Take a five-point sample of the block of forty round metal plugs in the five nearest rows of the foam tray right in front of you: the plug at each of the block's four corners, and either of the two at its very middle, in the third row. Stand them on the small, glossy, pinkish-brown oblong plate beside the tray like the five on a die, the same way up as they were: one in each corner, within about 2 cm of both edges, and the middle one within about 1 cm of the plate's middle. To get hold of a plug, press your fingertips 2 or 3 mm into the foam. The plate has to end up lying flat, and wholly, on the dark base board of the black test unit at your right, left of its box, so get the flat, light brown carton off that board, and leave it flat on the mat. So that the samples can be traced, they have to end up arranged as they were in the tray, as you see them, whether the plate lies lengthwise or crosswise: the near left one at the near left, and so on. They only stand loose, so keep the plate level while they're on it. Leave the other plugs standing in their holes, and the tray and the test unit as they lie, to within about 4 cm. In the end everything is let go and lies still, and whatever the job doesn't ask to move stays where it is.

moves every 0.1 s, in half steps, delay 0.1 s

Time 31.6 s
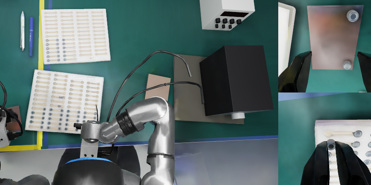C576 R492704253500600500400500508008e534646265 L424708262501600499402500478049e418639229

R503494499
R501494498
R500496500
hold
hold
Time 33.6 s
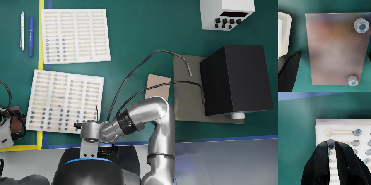C576 R493704253500600500400500508008e534646265 L425714262501600499402501479072e419642230

L496506500
L496506500
L496506500
L496506500
L496506500
L496506500
L496506500499500502494
L496506500499500502494
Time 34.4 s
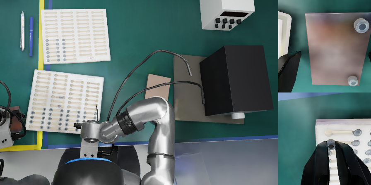C576 R493704253500600500400500508008e534646265 L424714262502600499402501479071e419642230

L498506499499500502489
L502504501500500500489
L502504501500500500489
L501504498498500499489
L503504499498500499494
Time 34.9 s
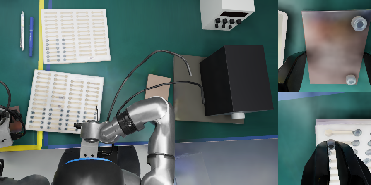C576 R493704253500600499400500508008e534646265 L424714262500600499402500479059e419642230

L503504497498500499494
L503504497500500500494
L503504499500500500504
L501504498
L501504498
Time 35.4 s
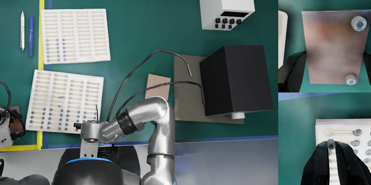C576 R493704253500600499400500508008e534646265 L424714262500600499402500479059e419642231

L501504498
L501504498
L501504498
L501504496
L501498498498500499490
L500490500
R528500504 L500478500
R558500510 L501468503
R580500509 L501458503
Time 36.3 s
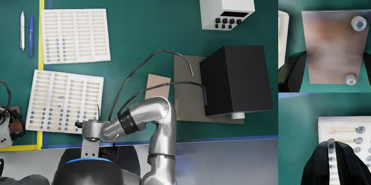C576 R496703254501600500401501510008e537645265 L424712262500600498402500479059e419642231

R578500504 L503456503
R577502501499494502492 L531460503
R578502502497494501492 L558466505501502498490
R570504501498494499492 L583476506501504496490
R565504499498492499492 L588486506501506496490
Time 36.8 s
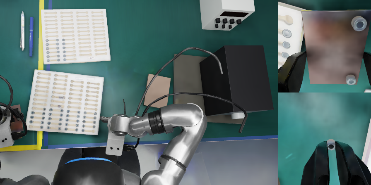C576 R514703258501600501401500512008e555638259 L429705263499600498402499480059e419639230

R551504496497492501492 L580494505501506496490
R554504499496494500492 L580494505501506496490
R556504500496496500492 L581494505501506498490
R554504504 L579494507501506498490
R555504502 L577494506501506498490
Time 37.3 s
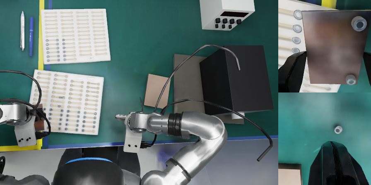C576 R526702260500600500401500510000e565633251 L446705263500600498401500486059e420641234

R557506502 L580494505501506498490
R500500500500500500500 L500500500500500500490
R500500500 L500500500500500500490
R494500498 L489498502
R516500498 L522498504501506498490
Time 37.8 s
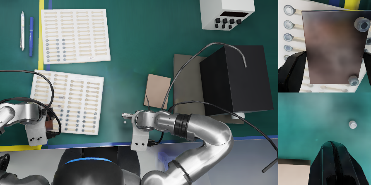C576 R531702261499600501400499509000e567631248 L452705264499600498401499488059e421644237

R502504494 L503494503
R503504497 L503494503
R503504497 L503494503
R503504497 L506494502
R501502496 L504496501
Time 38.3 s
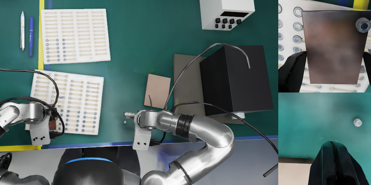C576 R532702261499600501400499510000e568631247 L454705264499600498401499489059e422645238

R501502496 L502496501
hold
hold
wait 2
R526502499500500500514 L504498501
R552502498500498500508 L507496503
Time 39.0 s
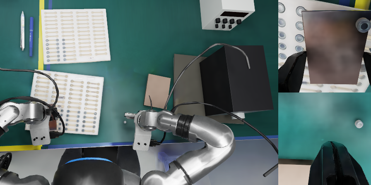C576 R532702261499600501400499510001e568631246 L454705264500600498401499490059e422645239

R573502500499498497510 L516496504
R575504499499496497505 L522496504
R575504499498496499511 L532498506501502498490
R578504498498496499507 L536500505
R552502498 L544500508500504500490
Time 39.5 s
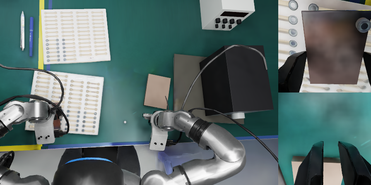C576 R548703261499600501400499509018e572628238 L459704265500600498400500491059e424646242

R527502497 L548500510500504500490
R507502498 L552502509500504500490
R506502500 L550502510499502502490
R506500502 L551502511499502502490
R506500502 L551502513499502502490
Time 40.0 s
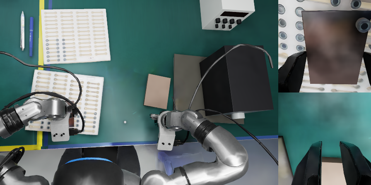C576 R551703260499600500400499508018e573627236 L470704267501600499400501495059e430649248

L551502513500502500490
L551502513500502500490
L551502513499502502490e545494534
L553502514499504502490e548488536
L551504513
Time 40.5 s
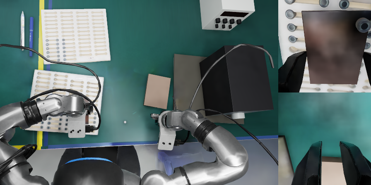C576 R551703261500600500400500508018e573627236 L484703270501600499400501499059e440652256

L552506509497502501490
L553502514500502500490
L552500516
L551500517502502501490
L551500517502502501490e557482518
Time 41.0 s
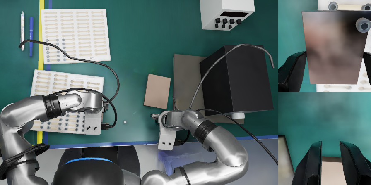C576 R551703261500600500400500508018e573627236 L494704272501600498400501502059e450651261

L553500518502504501490e560480517
L552502516
L549504512499502502490
L546500515
L529498513
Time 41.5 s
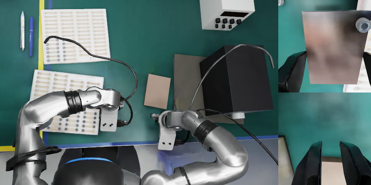C576 R551703261500600500400500508018e573627236 L506704274501600498400501505059e462649263

L523504513502502501490
L522508510
L522506509
L515508510
L510510512
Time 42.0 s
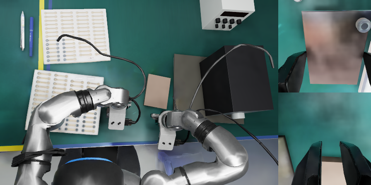C576 R551703261500600500400500508018e573627236 L512705275501600497400501505059e469650263

L512512509
L508510507e518494498
L506512507e516496498
L504514506502502501490
L506514502
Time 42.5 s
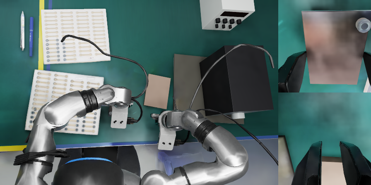C576 R551703261500600500400500508018e573627236 L514708277501600499400501506059e472650262

L503508503
L501504503
L500502504
L499502504
hold
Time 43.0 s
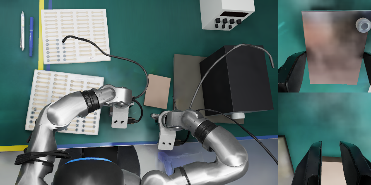C576 R551703261500600500400500508018e573627236 L514709276501600498400501506059e473651262

L499510502
L499518502503504503490
L499518502
L499516504
L499516504
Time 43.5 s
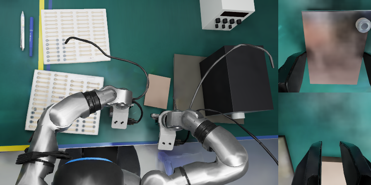C576 R551703261500600500400500508018e573627236 L515711276500600499400500508059e474652262

L499512502
L499510502
L499510502
L497512501
L497510501
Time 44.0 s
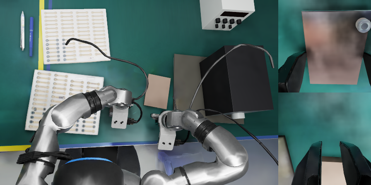C576 R551703261500600500400500508018e573627236 L515714277500600499400500507059e475653261

L499506502
L499504502
L499504502
L499504502
L499504502
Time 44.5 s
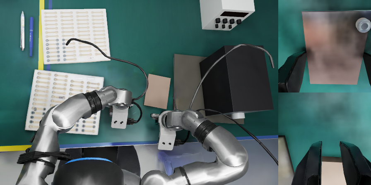C576 R551703261500600500400500508018e573627236 L515714277500600499400500508059e475653261

L499504502
L499504502
L499504502
L499504502500500500514
L499504502500500500514
L497504501502500501511
L491504501
L494504500
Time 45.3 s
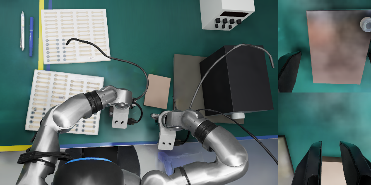C576 R551703261500600500400500508018e573627236 L515714277502600499400502508072e476653261

L494504500
L496504500
L496500499
L496496499
L496476499
L501456498
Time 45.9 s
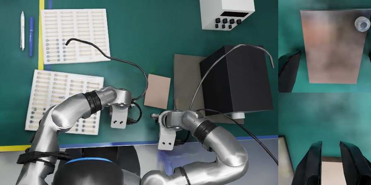C576 R551703261500600500400500508018e573627236 L513714277499600500400499508072e473652262

L481436495497496497500
L457430490498494495500
L435450486498490495488
L438472478498492495488
L441486482498492495492
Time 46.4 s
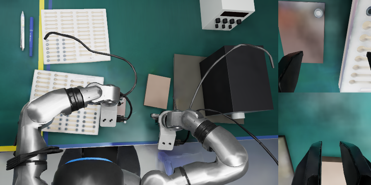C576 R551703261500600500400500508018e573627236 L501704277498600500400498500062e460647263

L437490485500492496489
L434492488500490496490
L435492490502490494495
L433494489501490496491
L433494491501492496491
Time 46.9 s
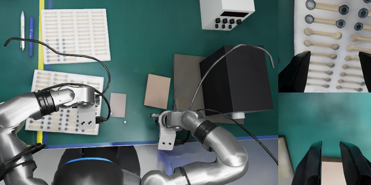C576 R551703261500600500400500508018e573627236 L485703275498600498400498491050e445645260

L433494491501492496494
L433494491501492496490
L431494491501492496491
L433494491501492496495
L432496493501492496490
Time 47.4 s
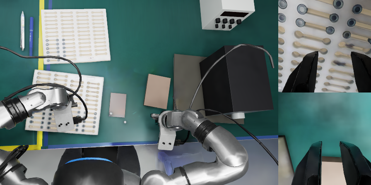C576 R551703261500600500400500508018e573627236 L467703274498600499402498480034e432642251

L432496493501492496491
L436496495501492496494
L456496498
L466500500501498498494
L470502501501498498494
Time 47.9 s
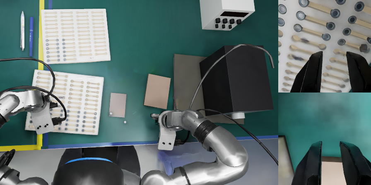C576 R551703261500600500400500508018e573627236 L453703272499600499404499474024e425640243

L466502500
L472502500501498498500e489506483
L478502500e490506486
L485496507503498497500
L486492510507498498500
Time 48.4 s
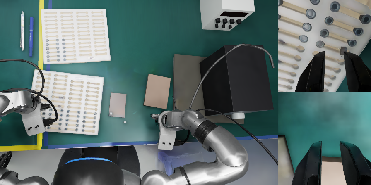C576 R551703261500600500400500508018e573627236 L446704271499600497404498472019e423640240

L487496506
L488498504
L490498505
L494496504
L499496504
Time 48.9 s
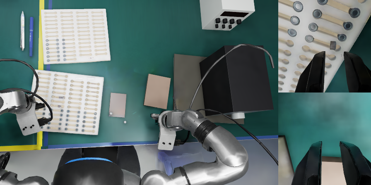C576 R551703261500600500400500508018e573627236 L443704272499600499404499471019e422640239

L501496503
L502496505
L502496505
L502496505
L503496503
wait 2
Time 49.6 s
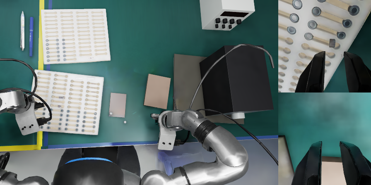C576 R551703261500600500400500508018e573627236 L443704272500600500404500471019e422640239

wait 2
L501500498495484492500
L503502499491470484500
L503502497487460478500
L503502499487458478500
L503502499487458478500
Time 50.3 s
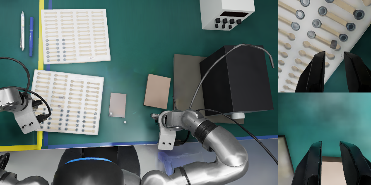C576 R551703261500600500400500508018e573627236 L443704272508600496410506457019e422640238

L503502499488456476500
L503502499488456476500
L503500499488456476500
L504500500488458476500
L502500501487458478500
